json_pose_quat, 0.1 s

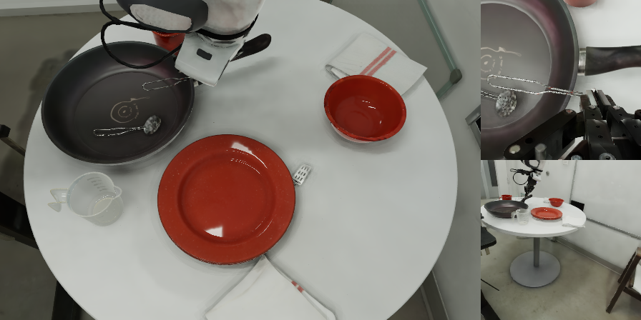R 659 121 117, -20 36 -91, 93 36 -6, 6. Camera 694 -344 640, 4 45 -89, 100 -7 1
{"arm": {"position": [0.659, 0.121, 0.117], "rotation": [0.189, -0.558, -0.803, -0.091], "gripper": 0.006}}

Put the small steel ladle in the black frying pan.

{"arm": {"position": [0.600, 0.135, 0.126], "rotation": [0.202, -0.517, -0.827, -0.086], "gripper": 0.000}}
